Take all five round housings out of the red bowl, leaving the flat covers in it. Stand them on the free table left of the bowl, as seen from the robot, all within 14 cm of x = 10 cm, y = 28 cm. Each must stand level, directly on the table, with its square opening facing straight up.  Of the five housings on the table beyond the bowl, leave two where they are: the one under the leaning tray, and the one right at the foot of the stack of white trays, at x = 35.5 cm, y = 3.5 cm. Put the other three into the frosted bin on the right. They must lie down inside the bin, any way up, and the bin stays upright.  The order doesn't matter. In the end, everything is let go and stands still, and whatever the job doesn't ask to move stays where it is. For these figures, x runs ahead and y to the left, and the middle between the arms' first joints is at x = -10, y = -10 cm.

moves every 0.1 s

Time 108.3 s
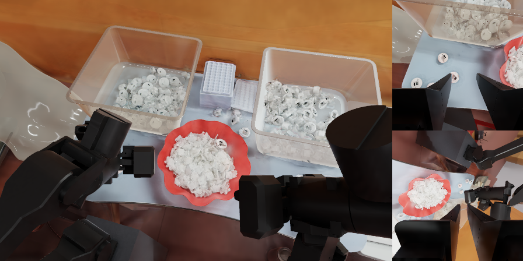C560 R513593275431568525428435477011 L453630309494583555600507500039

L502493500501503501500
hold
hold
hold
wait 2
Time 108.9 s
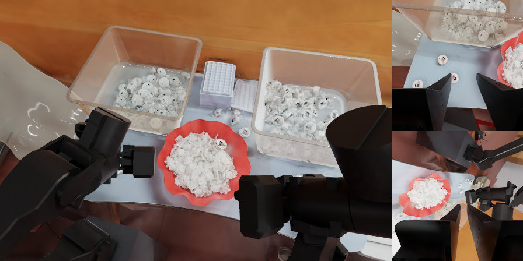C560 R513593275431568525428435477011 L453629310494583556600507499039

R492489498497504498489
R483480496494509496489
R479473495493512495500
R479475495492512495500
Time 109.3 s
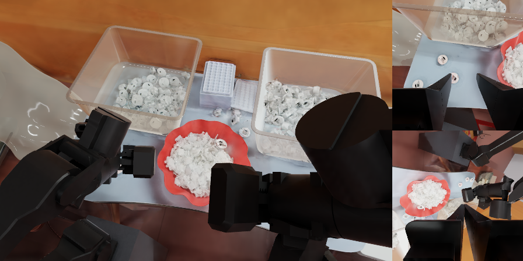C560 R506585274438574527422438490000 L453629310494583556600508499039

R480475495492511495500
R480475495493511495500
R488485497496507497500
R496495499499503499500
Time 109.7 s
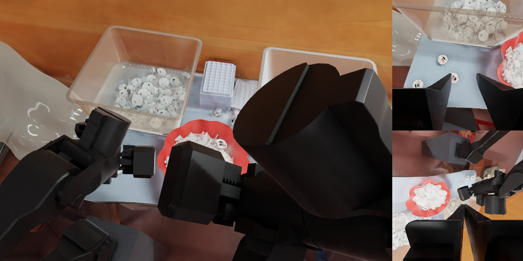C560 R500578272446579528418443505000 L453629310494583556600508499039

hold
hold
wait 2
R498507509499503500500
R493527533496513498500
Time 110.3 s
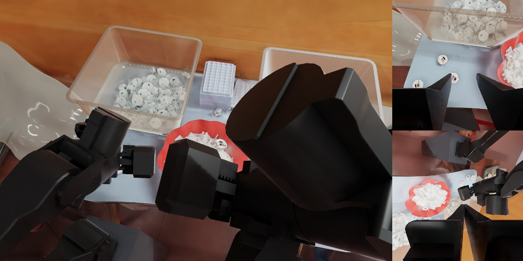C560 R499580275447580529418443508000 L453629310494583556600508499039

R492556562492525495500
R497582584490535492500
R510599592490540492500
R525606589491541492500
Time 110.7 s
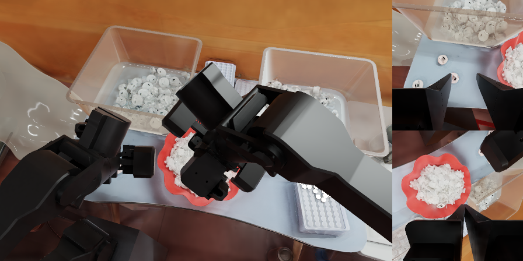C560 R501614308473588538428455553000 L453629310494583556600508499039

R535602576492539493500
R536583555494532494500
R526553531497519497500
R511521512499507499500
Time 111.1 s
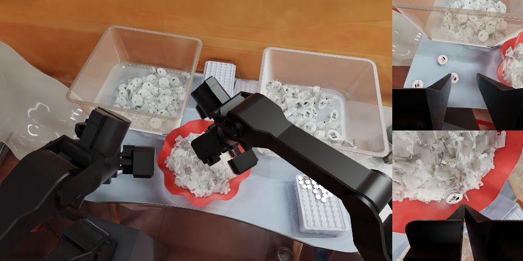C560 R514643327495592538450465579000 L453629310494583556600508499039

R502504502
R499498500
hold
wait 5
R499505503
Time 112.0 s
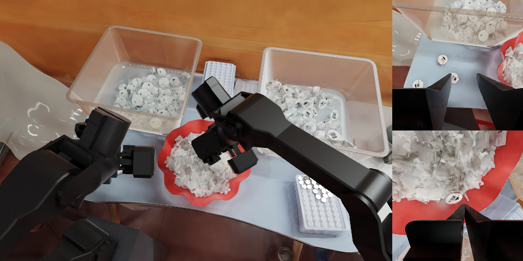C560 R514643327495592538450464579000 L453629310494583556600508499039

R499511505
R498514507
R498515506
R499509505
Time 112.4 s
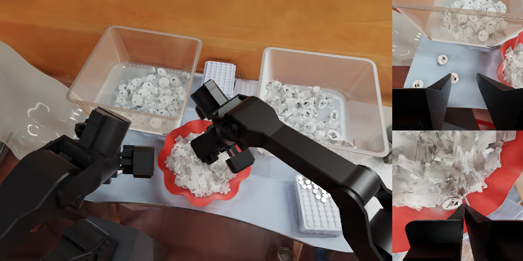C560 R513648329495592538450465579000 L453629310494583556600508499039

R499506502
R500505501
R500506501
R499507500
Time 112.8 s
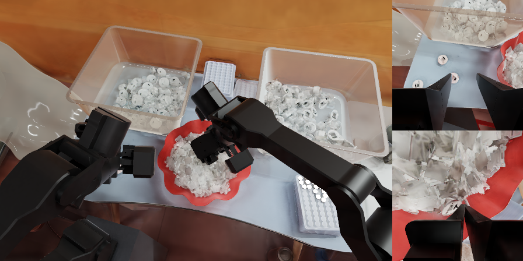C560 R513650330495592538451464579000 L453629310494583556600508499039

R499506500
R499506500
R500504500
R500503500
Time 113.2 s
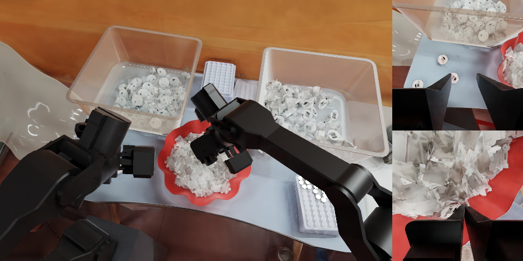C560 R513651330494592539451464579000 L453629310494583556600508499039

R501488499
R501473499
R502477497499498501514
R503489495499497502508
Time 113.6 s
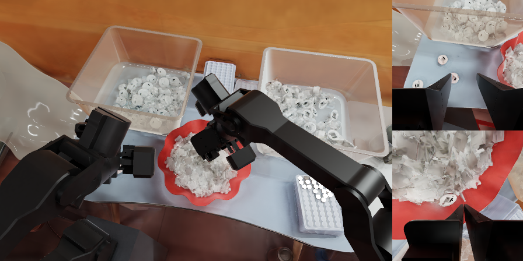C560 R513644329493593537450465579007 L453629310494583556600508499039

R503499493498497502506
R503500494498497502500
R502497495499497503506
R503498495499497502500
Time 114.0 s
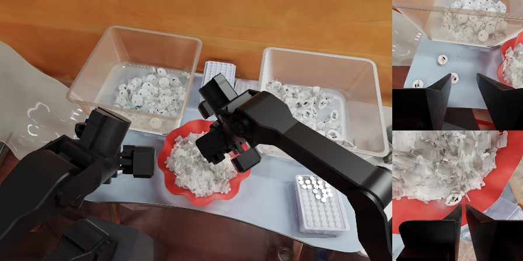C560 R514644327489593535448465578006 L453629310494583556600508499039

R501499496
R501499496499498501505
R502499496499498502505
R502498495499498502500
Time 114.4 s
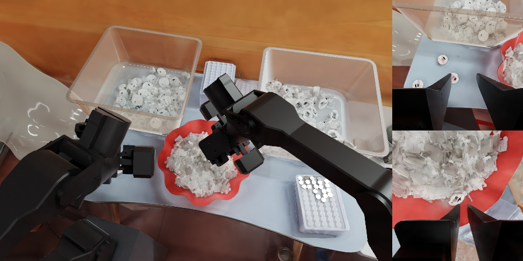C560 R515643325486593533447464577011 L453629310494583556600508499039

R502499496499498502500
R502498496499498502500
R501499496499498502500
R502499496500498501500
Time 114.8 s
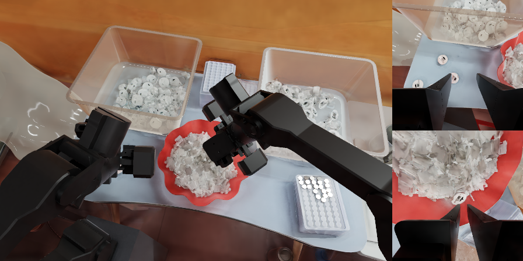C560 R516642324482593532446464576011 L453629310494583556600508499039

R502499496500498501500
R502499495499497502500
R501499497
hold
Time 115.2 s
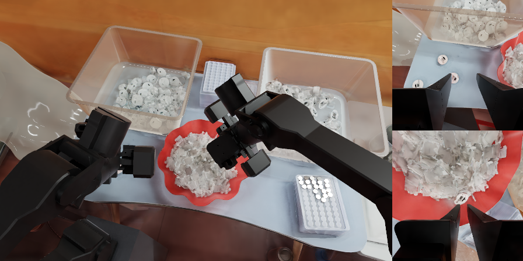C560 R516642323479593530444463575011 L453629310494583556600508499039

hold
hold
hold
R501498501504497494489
R502497502507495488489
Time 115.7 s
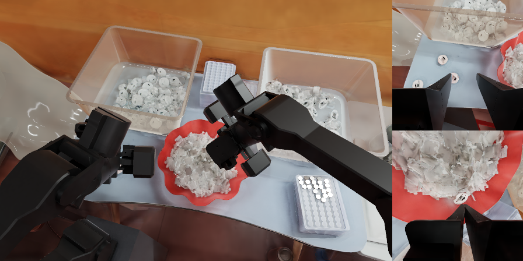C560 R517641323483593533441464572000 L453629310494583556600508499039

R501498501505496491500
R501500500502499497500
hold
hold
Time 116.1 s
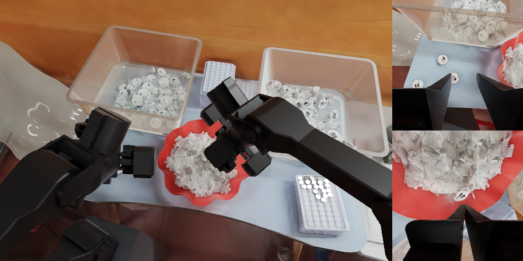C560 R517641323487593536437465569000 L453629310494583556600508499039

hold
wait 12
R496503504502497497500
R489509511507492492500
R488511513509491490500
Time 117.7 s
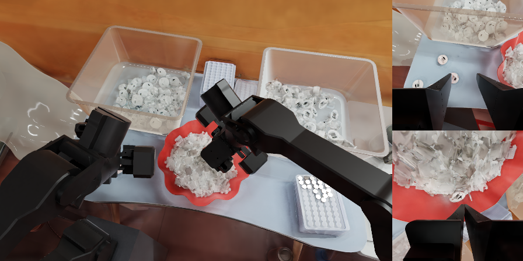C560 R515643325490591540431465563000 L453629310494583556600508499039

R493507507505495494500
R498501502
hold
hold
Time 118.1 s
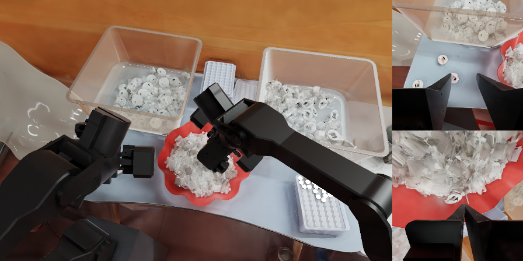C560 R513644327492590543428466560000 L453629310494583556600508499039

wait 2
R500506503
R499510506
R499514508
R499512506
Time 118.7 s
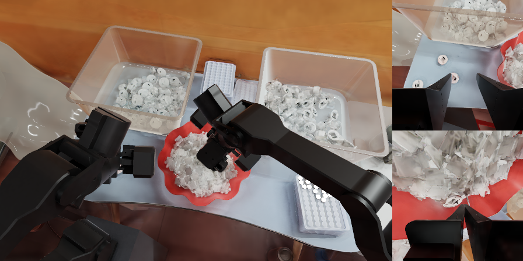C560 R513648329493590542428466560000 L453629310494583556600508499039

R499508504
R500506502
R500506501
R500506500
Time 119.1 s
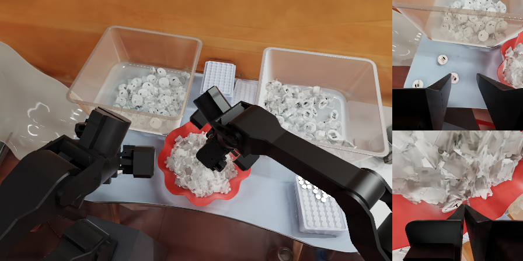C560 R513650330492590543428465560000 L453629310494583556600508499039

R500507500
R500507500
R500504500
R500502500
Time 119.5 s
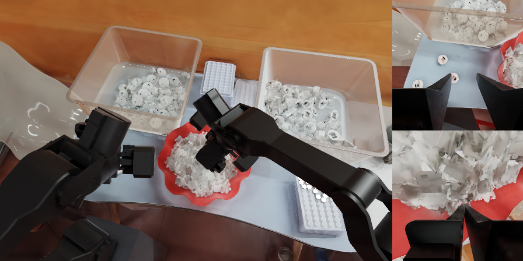C560 R513652330492590543428465560000 L453629310494583556600508499039

R501488499
R501472500
R502477497499501502514
R503489494498502504508
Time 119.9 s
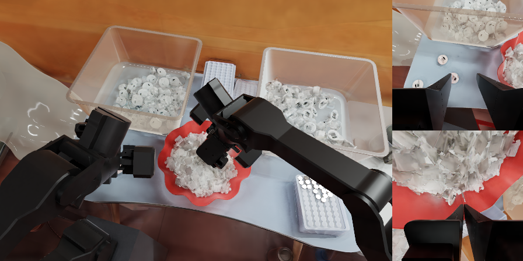C560 R513644329491590542429465561007 L453629310494583556600508499039

R504499493497502503506
R503499494496502503500
R503497495497502503506
R504498495497502502500
